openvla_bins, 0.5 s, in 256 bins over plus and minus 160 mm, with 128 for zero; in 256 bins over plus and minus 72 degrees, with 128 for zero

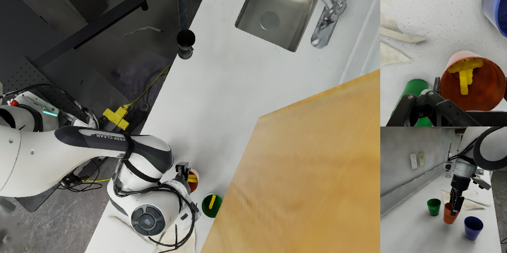R -9 181 856, 22 -3 97, 2 -100 -3, 79. Camera 966, 0 -7 -100

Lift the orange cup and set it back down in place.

129 128 147 124 114 148 112
